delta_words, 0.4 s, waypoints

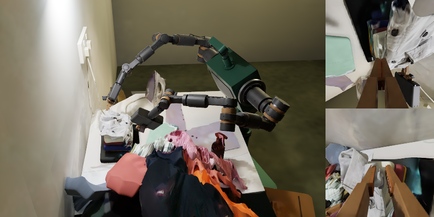R -321 1074 1557, -37 62 -69, -21 67 71, 13. L -133 1071 1389, -50 78 38, -86 -50 -11, 0. Camera 1264, 0 56 83, 100 0 0

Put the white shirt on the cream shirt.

R right 0 tipaway 0 close 13 L right 2 up 21 near 3 tipaway 0
